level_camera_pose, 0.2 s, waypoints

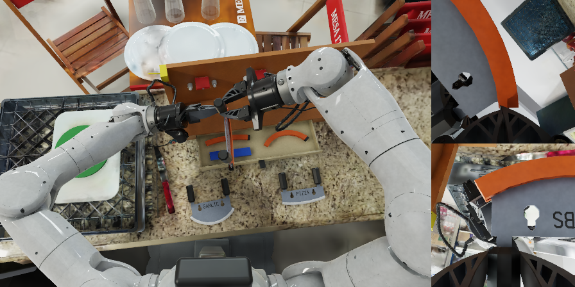R 26 608 284, -79 62 -2, 9 9 -99, 24. L 12 670 307, 97 -24 6, 15 75 64, 3. Camera 974, 1 95 30, 100 -1 0
R506652321421562498509509401024 L503667327597476506515575564003

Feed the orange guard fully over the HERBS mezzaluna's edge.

R506653320421562498510508401000 L491671326597476507514576563003
